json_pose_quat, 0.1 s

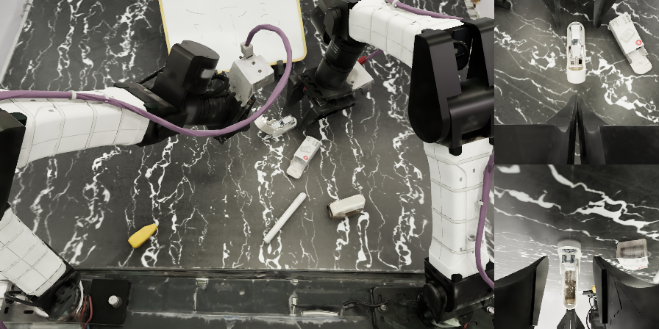R 374 -93 28, -12 22 -97, -86 -52 -1, 49. L 313 15 82, 41 -69 -60, -86 -51 0, 0. Camera -108 7 707, 47 0 -88, 2 -100 1
{"right": {"position": [0.374, -0.093, 0.028], "rotation": [0.068, -0.864, 0.488, 0.106], "gripper": 0.049}, "left": {"position": [0.313, 0.015, 0.082], "rotation": [0.224, 0.776, -0.442, 0.390], "gripper": 0.000}}

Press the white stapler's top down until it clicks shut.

{"right": {"position": [0.376, -0.090, 0.014], "rotation": [0.064, -0.861, 0.492, 0.109], "gripper": 0.050}}
